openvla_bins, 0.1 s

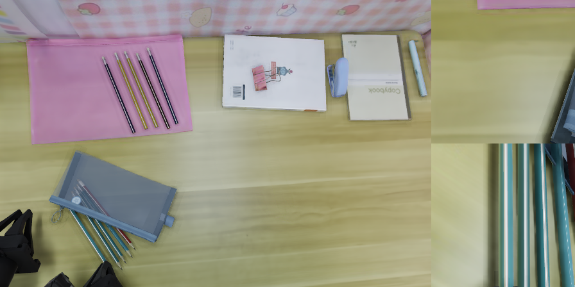R -210 238 550, -26 -42 87, 80 -59 -5, 6. L -347 132 519, -8 -63 77, 100 -3 7, 14. Camera 624, 6 -18 -98

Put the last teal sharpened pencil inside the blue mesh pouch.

128 128 128 128 128 128 2 128 128 128 128 128 128 36
